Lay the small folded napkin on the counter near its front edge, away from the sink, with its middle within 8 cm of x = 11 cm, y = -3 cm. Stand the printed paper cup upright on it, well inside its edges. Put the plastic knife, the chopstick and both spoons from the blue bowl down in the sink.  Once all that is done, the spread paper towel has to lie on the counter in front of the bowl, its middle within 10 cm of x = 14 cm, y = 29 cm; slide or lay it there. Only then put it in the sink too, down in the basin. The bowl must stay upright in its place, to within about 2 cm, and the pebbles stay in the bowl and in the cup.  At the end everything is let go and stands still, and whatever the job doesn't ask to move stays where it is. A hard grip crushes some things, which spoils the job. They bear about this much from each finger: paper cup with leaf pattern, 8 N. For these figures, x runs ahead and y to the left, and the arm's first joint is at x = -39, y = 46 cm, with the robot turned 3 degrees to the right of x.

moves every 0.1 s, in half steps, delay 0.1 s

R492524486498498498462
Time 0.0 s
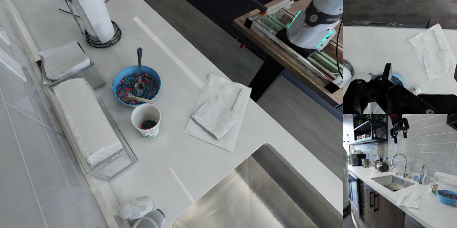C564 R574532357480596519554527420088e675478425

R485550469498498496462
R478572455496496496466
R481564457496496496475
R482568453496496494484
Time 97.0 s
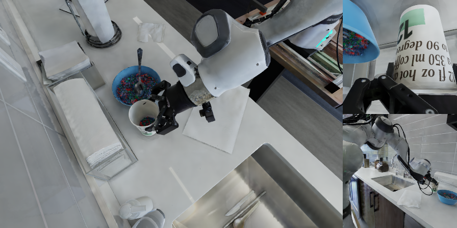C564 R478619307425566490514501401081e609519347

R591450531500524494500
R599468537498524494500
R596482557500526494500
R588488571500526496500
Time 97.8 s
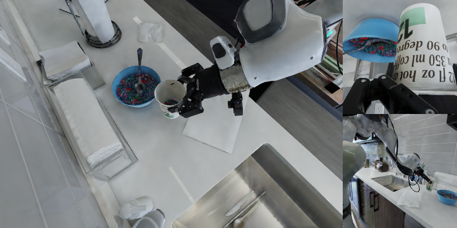C564 R498612321425566509490502401081e629505348

R555494584496526496500
R553494586496526496500
R549496580496524496500
R543496584496524496500
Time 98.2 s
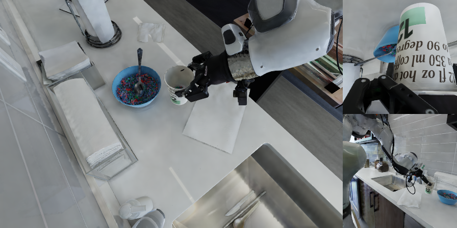C564 R504612334426565518478502403081e635502349

R537496587496526496500
R529496583496524496500
R519498585496522496500
R511498586496520496500
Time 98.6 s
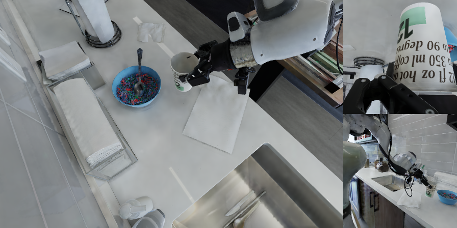C564 R509612349429565528465502406081e638500350

R505498582496518496500
R495498580494514496500
R485500578494512496500
R477502573492508496500
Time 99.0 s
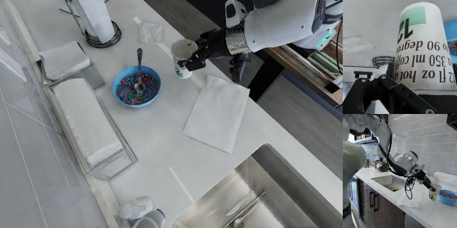C564 R509611362432565534458502409081e638500351

R467504573494506496500
R459504575494504498500
R456504570498502498500
R450504570
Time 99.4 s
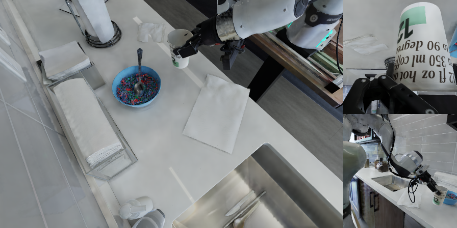C564 R505611375434566537451500413081e633500351

R446504570500498498500
R442502564500498498500
R436500566502498498500
R434500566502498498500
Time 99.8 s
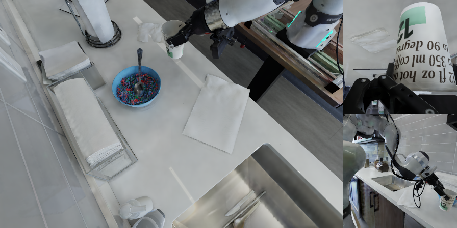C564 R500612387436566539448499415081e625503351

R436504560
R436508560500496498500
R436510562500498496500
R436512558
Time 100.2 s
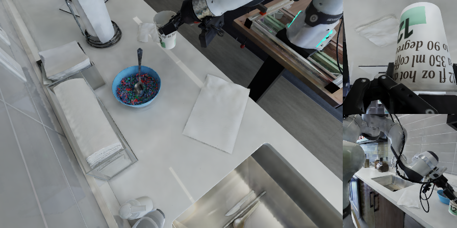C564 R492611401438566542444500417081e615505353

R436512560500496496500e423520529
R436514564500496498500
R438514562
R438520564
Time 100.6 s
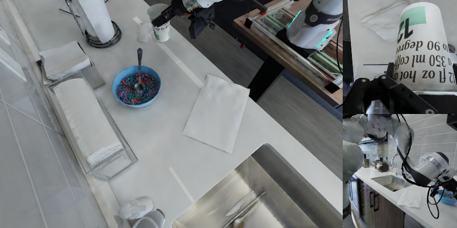C564 R487612411439566543443501418081e607507356

R438522562
R442524558
R451520540498494500500
R455520530498494500500
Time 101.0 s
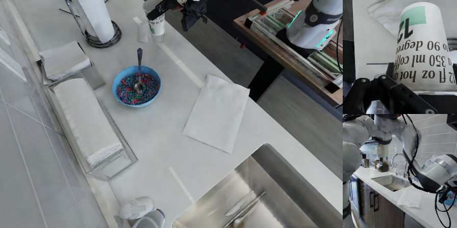C564 R482614423440566544442501419081e599511359

R459518523498494500500
R461516519498492500500
R463514517498492500500
R466514513498492500500
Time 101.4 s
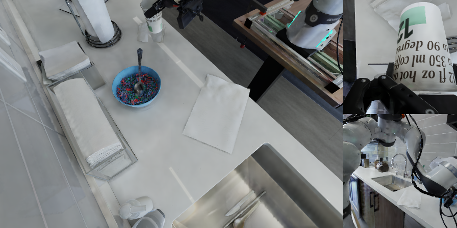C564 R479616428440567544442501419081e594514362

R468512511498494500500
R470512509498494500500
R470512509496494502500
R470512509496492502500
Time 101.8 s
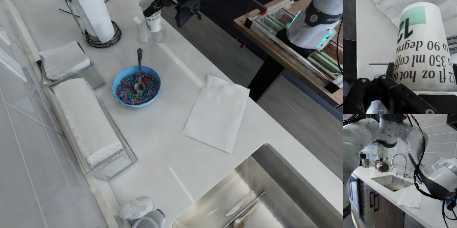C564 R477617431440567545442502419081e592515363

R472512507498492500500
R474510503498492500500e479506519
R476508497498494500500
R478506493498494500500
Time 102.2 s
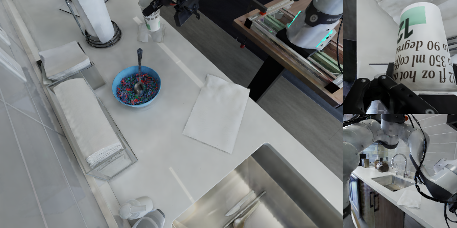C564 R476617433440566544442502419081e590517364

R482504493496494500500
R482502493498494500500
R484502495496494500500
R488500496
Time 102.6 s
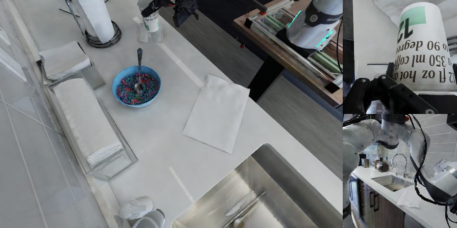C564 R475618433439566543443501418081e589517364

R494500498
R498498496
R502498496
R504498494
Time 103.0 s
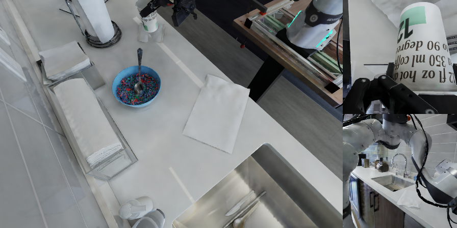C564 R473618433438567542445501417081e588517366

R504498496
R504500500
R506500502
R506502502
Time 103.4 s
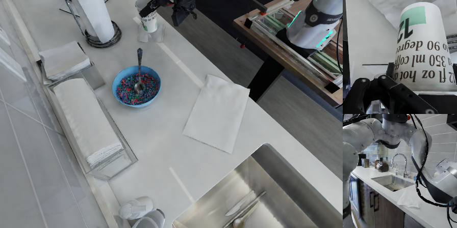C564 R473618432438567541445500417081e588517366

R506502502
R506502502
R504500502
hold
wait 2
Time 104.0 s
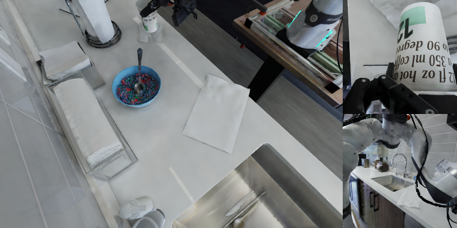C564 R473618432438567541445500417081e588517366

hold
R500510500
R500522500
R500534502
R498542504
R494544508
R490544508
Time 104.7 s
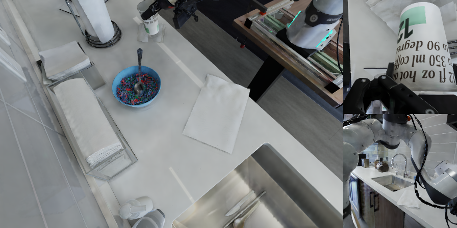C564 R475622432439568541444500417081e588518365

R488538508
R486528508
R482526507
R482526505
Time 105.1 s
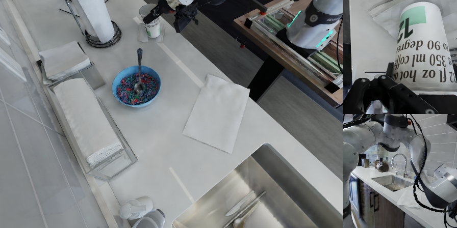C564 R476625432440568542444501417082e587521364

R482532505
R484536505
R484534505
R486532506
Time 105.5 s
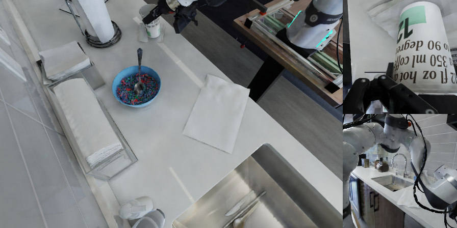C564 R475626432439568542444501417082e586523364

R486530506
R486530506
R486528506
R486528506
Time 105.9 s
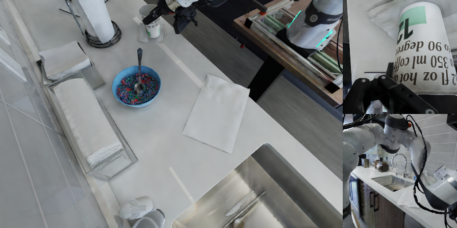C564 R475626432439567542444501417082e586524364

R490526504
R494522502
R498520502
R498518502
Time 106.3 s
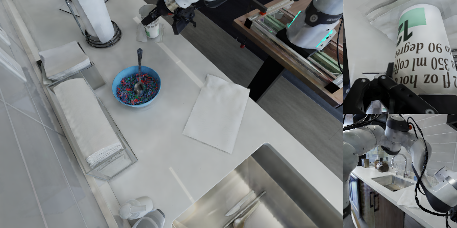C564 R473628433438567541445500417082e585526364

R500512502
R500512502
R500512502
R500512502
R500512502
R500512502
R500512502
R500512502
R500512502
R500512502
R500512502502502500506
R500512502502502500506
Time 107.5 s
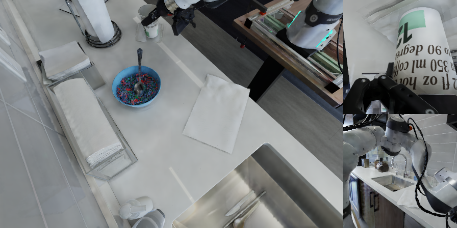C564 R473628433438567541445499417082e585527363

R500512502502502500505
R502512502
R502512502
R502512502
R502512502
R502512504
R502512504
R502512504
R502512504
R502512504
R502512502
R502512504
R502512504
R502512504
R502512502
R502512504
R502512504
R502512504
R502512504
R502512504
R502512504
R510504500
R516494495
R526494489
R539494481
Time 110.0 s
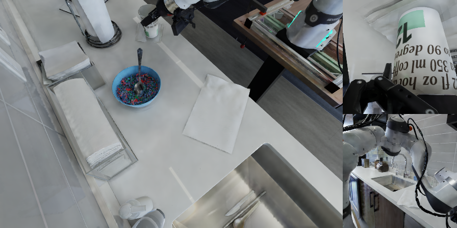C564 R473628432438567541445499417088e585527363

R549492478
R553486476
R561466472500502498500
R569452470498502494500e558416488
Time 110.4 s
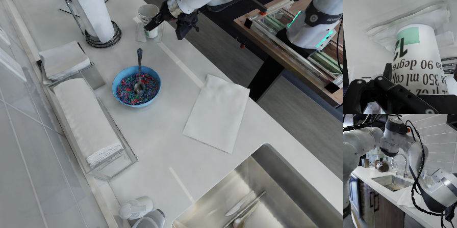C564 R477631428439568540445500416088e588527360

R567422472489502482500e555316576
R567410476481504469500
R557408482481502469500e552254686
R553404472473500465500e562254744
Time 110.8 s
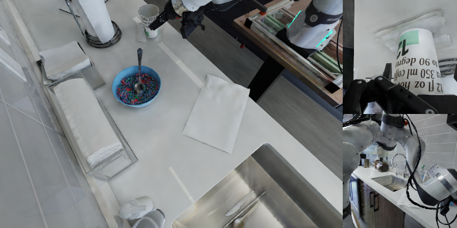C564 R483628426444572541443503418088e592516364

R535390467473496475500
R531382463473494473500
R531388471481492479500
R537408469481488471500
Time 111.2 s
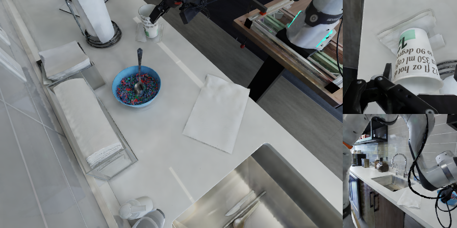C564 R485616423455584531442499419088e596491392

R543426465481482463500
R545450460483470457500
R538462457487460460500
R526474457489454462500
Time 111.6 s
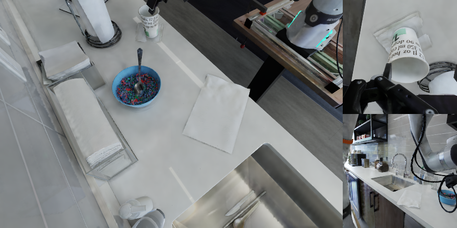C564 R486608419465592520447499415088e602484405

R518484455491452462500
R510492450491452462500
R502498446491452462500
R496506446493450466500
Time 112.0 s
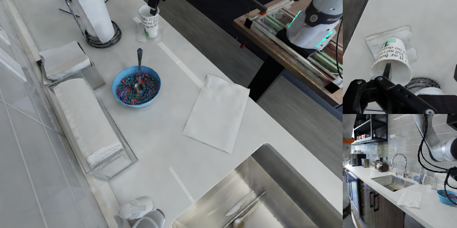C564 R487605413478597508466500406088e602483408

R492510448495448470500
R492512456499444478500
R493510462501442484500
R497508466502440488500
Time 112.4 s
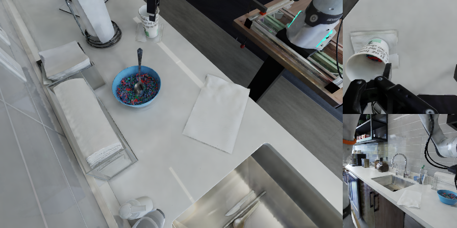C564 R484606405488599502490501401088e597487409

R501506466502440488500
R501504466504440488500
R501504464504440490500
R499504464504440490500
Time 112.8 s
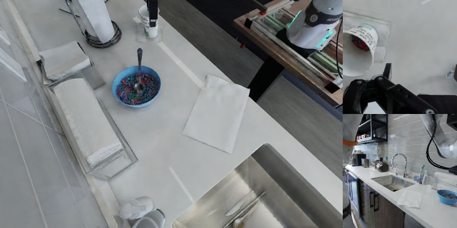C564 R481608400490599499517501402088e594489409

R499506466506438490500
R499506466506438490500
R497506468508438490500
R497506468508438492500
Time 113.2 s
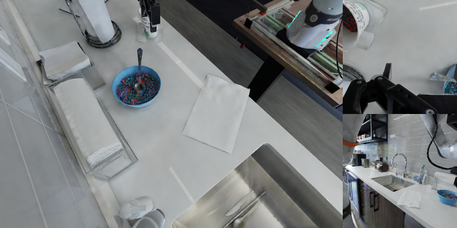C564 R479609394492600497544501410088e591492408

R495506470510438492500
R495508472510438492500
R495508472510436492500
R493508472510436492500
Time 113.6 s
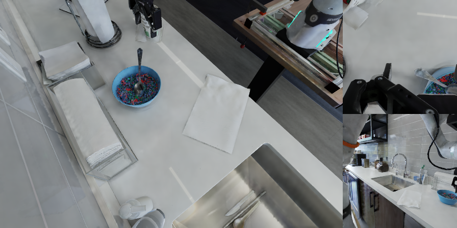C564 R476611387493600496567501425088e588495408

R493508472512436492500
R493506472512438492500
R493506472512438492500
R493506472510438494500
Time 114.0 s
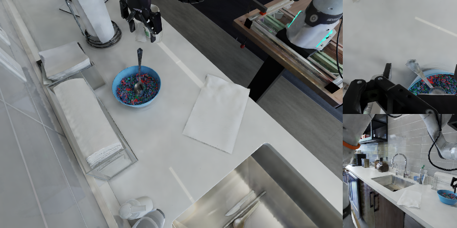C564 R474612382495600496585502447088e584499407

R493506472510436494500
R493506476510440494500
R495506478512446494500
R497504484512452494500
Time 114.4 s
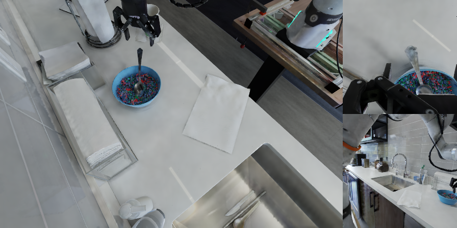C564 R471614376497600496596502472088e581502407

R500502492510466494500
R502500494510470494500
R504498494510470494500
R504498490512466494500
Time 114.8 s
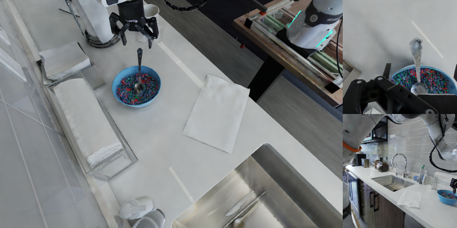C564 R470615373498600496599502486088e579505406

R504500488512466494500
R504500490510470496500
R506500496510478496500
R510498502510482496500
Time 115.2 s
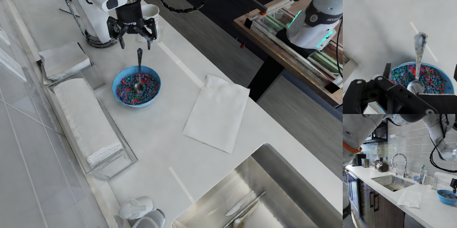C564 R468616371498600496600502498088e577507406

R512496504510486496500
R514494504512488496500
R514494504512490496500
R512494502508492496500
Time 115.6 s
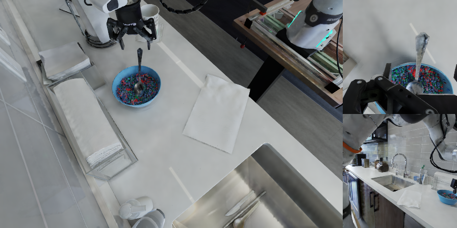C564 R469616371499600497600501501088e577508406

R508494500506494498500
R506496500
R504498502
R502498504
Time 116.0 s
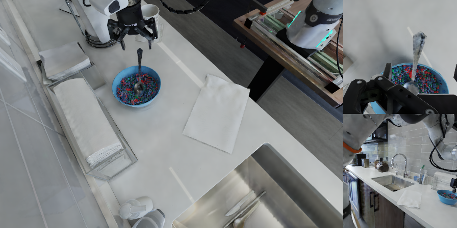C564 R470615371500600500600500504088e577508405

R502498506
R502498506
R502498504
hold
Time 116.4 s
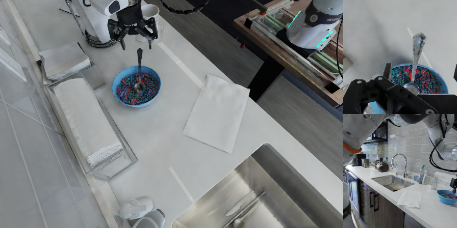C564 R470615372500600501600500504088e577508405

hold
hold
hold
hold
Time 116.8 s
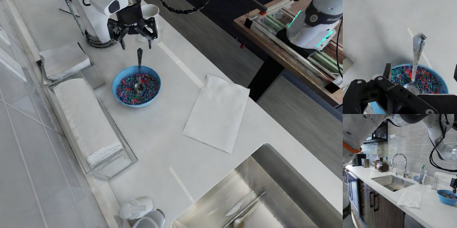C564 R470615371500600501600500504088e577508405

hold
hold
R502524506498504498460
R502542510498506498460
R500554512498508498460
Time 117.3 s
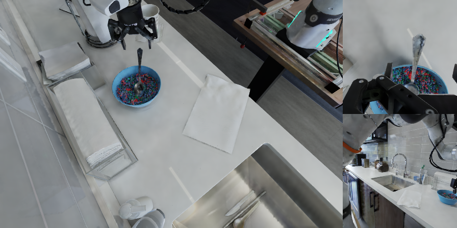C564 R470616372500600501600500504080e577508405

R494546504496506500461
R488546496496506502470
R484544491494506504479
R484542489496506504488
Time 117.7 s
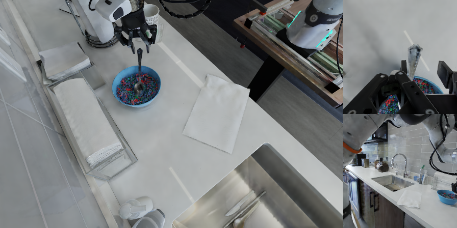C564 R472621375503600502600497503044e576509405

R484536489496506504500
R484532489496504506500
R482530489496504506500
R482530491496504506500
